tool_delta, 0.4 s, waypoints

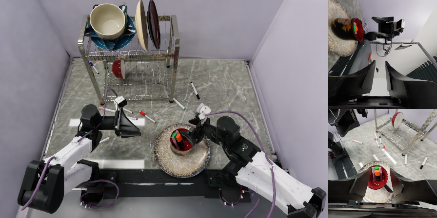R 109 751 360, -78 27 56, 58 0 81, 63. L -92 723 327, 100 0 2, 0 -100 0, 33. Camera 956, 2 86 51, 100 -2 0

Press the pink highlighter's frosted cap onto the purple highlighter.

R522498477501496501525 L500500500500500500501
